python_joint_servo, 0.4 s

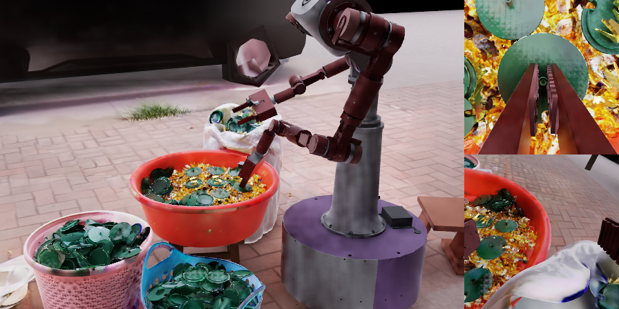R joints 85 -69 -80 -115 9 -1 -3, 272 -411 638, 92 0 -39, 12 -95 28, 92. L joints 27 100 -4 -70 3 64 -60, 285 -122 437, 35 -28 -90, -50 -86 7, 6. Camera 541 1834 1284, -10 -93 -34, -99 11 0
right.servo_j([1.477, -1.206, -1.393, -2.010, 0.158, -0.022, -0.059])
right.gripper.move(0.092)
left.servo_j([0.463, 1.749, -0.074, -1.214, 0.056, 1.109, -1.051])
left.gripper.move(0.006)

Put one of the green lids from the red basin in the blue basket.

right.servo_j([1.477, -1.206, -1.392, -2.017, 0.158, -0.015, -0.060])
left.servo_j([0.445, 1.634, -0.141, -1.512, 0.044, 1.347, -1.054])
left.gripper.move(0.000)
